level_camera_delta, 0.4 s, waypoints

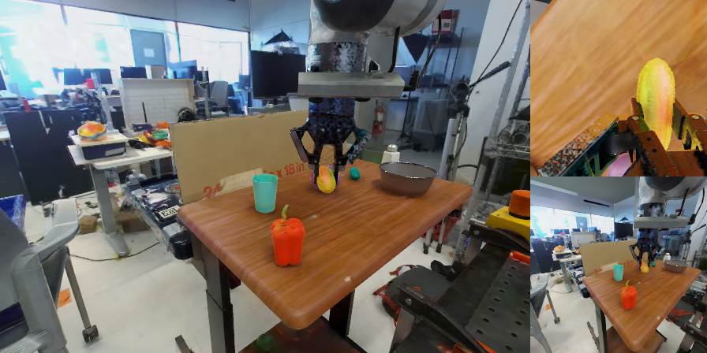R 110 164 454, -1 100 0, -99 -1 10, 29. Camera 238, 0 34 94, 100 0 0

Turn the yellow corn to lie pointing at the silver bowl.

R525512487499579498471
